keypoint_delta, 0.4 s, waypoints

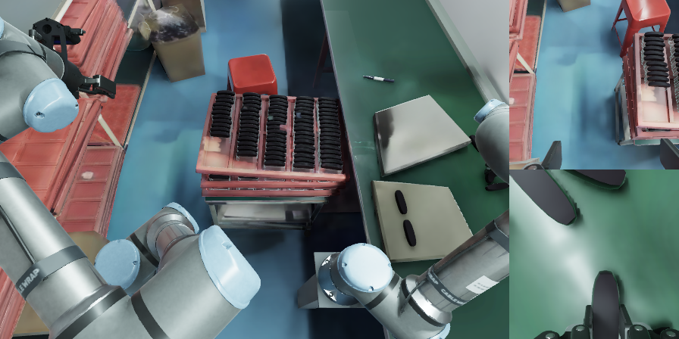R 853 916 489, -1 100 0, 89 1 -46, 26. L -400 533 506, 2 89 45, 100 -1 -2, 88. Camera 936, -1 88 48, 100 1 0

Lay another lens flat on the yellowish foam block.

R451427466524500487481500515
